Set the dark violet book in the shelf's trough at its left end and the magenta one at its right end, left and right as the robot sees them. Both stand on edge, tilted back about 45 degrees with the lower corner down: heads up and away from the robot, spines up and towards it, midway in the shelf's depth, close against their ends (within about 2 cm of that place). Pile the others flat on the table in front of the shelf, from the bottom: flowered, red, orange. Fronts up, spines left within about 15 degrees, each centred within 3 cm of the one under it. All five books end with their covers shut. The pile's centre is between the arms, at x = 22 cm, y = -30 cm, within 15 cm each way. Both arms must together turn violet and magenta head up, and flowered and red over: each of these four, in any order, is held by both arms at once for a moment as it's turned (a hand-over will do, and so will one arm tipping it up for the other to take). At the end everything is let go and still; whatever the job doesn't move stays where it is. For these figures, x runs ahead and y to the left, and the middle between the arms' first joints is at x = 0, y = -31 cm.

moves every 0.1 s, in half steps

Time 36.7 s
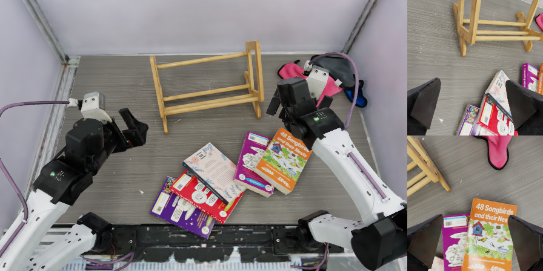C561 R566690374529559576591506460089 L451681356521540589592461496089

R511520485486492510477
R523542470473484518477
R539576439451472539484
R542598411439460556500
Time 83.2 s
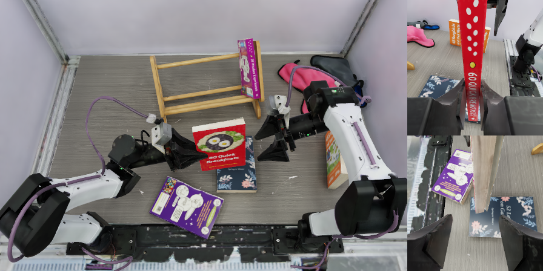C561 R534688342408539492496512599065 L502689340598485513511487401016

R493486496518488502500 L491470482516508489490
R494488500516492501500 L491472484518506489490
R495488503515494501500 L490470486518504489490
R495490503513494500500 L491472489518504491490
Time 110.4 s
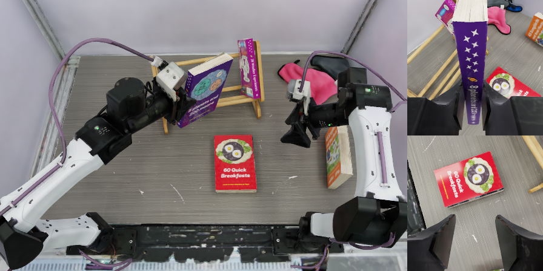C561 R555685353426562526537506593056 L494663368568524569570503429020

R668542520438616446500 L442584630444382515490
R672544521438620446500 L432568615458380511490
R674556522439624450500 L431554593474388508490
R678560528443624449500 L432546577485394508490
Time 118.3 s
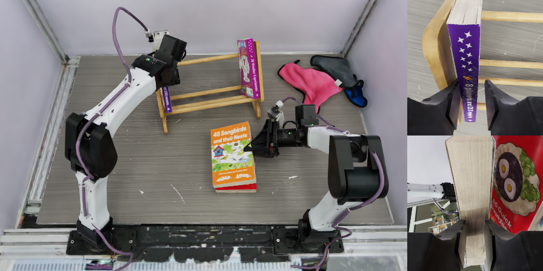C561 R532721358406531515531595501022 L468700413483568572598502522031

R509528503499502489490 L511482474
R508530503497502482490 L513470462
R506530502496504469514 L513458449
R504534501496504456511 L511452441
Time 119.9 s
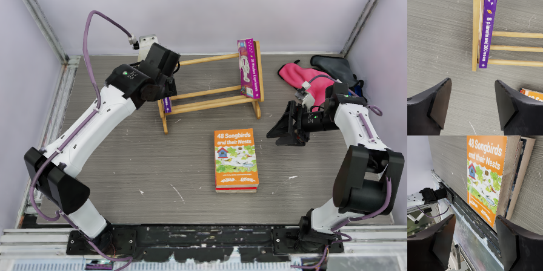C561 R552706361420555523557582504056 L466680386484566574598499521059

R552462437482492490500 L504538501494498506500
R536484442480492491500 L503528503494498504500
R518508451480492491500 L504522506
R511518461482492492500 L504514508
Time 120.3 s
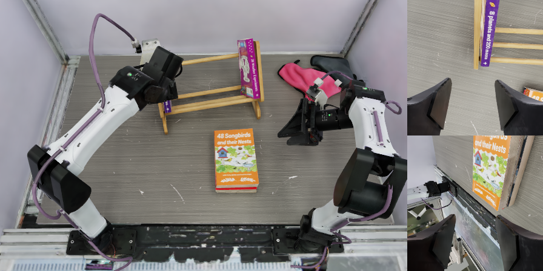C561 R556699356419555521557582504056 L466683386482567572598502522059

R509524472484494491500 L503508505
R511524478487496489500
R512526483487498489500 L499496502
R511526485487498489500 L499496502
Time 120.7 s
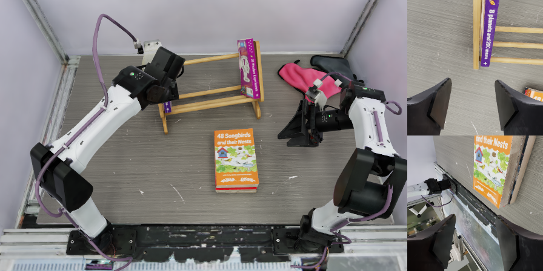C561 R556699355419555520557582504056 L466685386482568571597503522059

R513526487489498490500 L499496502
R512524489489498490500 L499496502
R509522492490498492500 L499496502
R506518496493500496500 L499496502
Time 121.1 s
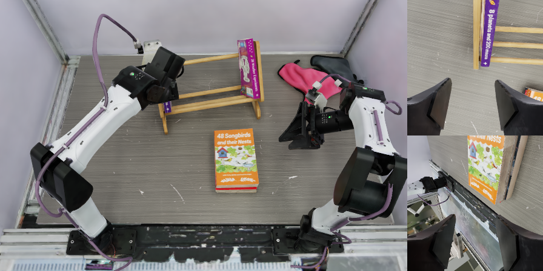C561 R557701354421559517560580502056 L466685386482568571597503522059

R503510497 L500496500
R501504498 L500496500
L500496500
hold
hold
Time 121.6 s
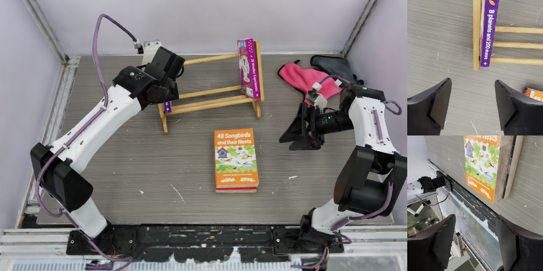C561 R558702353422560516561579501056 L466685386482568571597503522059

hold
hold
hold
hold
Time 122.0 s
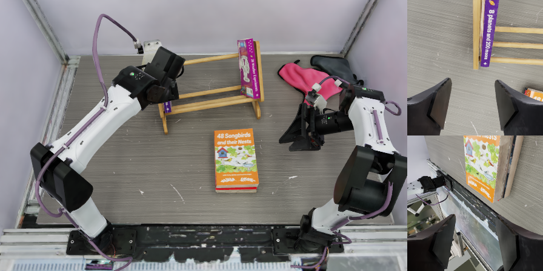C561 R558702353422560516561579500056 L466685386482568571597503522059

hold
hold
hold
hold
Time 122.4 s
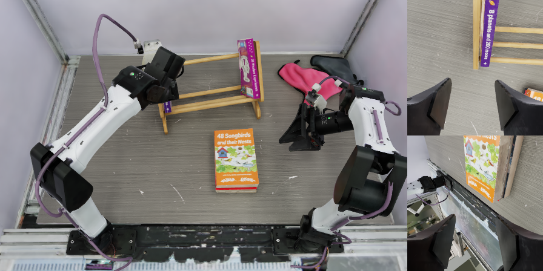C561 R558702353422560516561579500056 L466685386482568571597503522059

hold
hold
hold
hold
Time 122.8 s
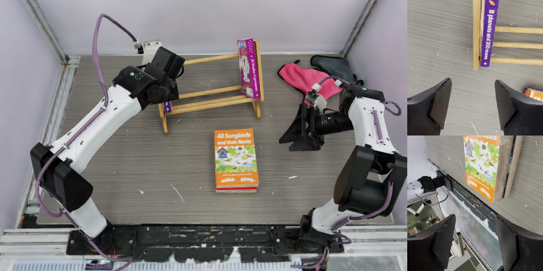C561 R558702353422560516561579500056 L466685386482568571597503522059

hold
hold
hold
hold
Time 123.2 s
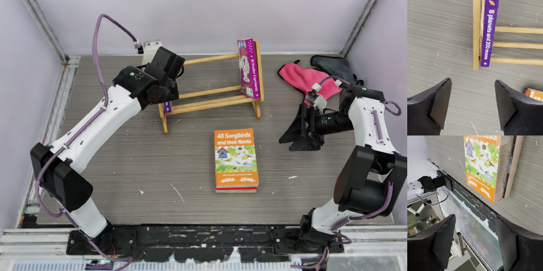C561 R558702353422560516561579500056 L466685386482568571597503522059

done
